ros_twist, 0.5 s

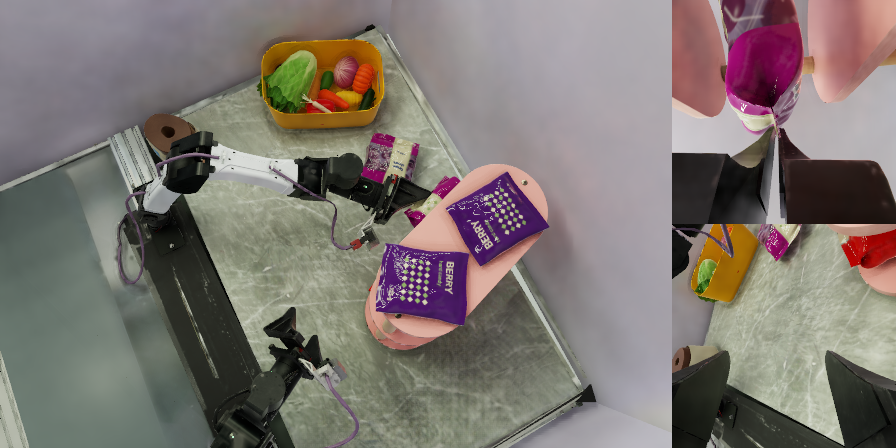R 218 -148 247, 82 48 -30, 19 -74 -65, 83. L 563 -14 268, 68 -73 -10, -2 12 -99, 3. Camera 220 -285 1372, 13 26 -96, 90 -45 0

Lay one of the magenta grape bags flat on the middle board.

right_twist: {linear: {x: 0.000, y: 0.000, z: 0.000}, angular: {x: 0.00, y: 0.00, z: 0.00}}
right_gripper: {position: 0.085}
left_twist: {linear: {x: 0.032, y: -0.026, z: -0.053}, angular: {x: 0.01, y: 0.00, z: 0.00}}
left_gripper: {position: 0.000}
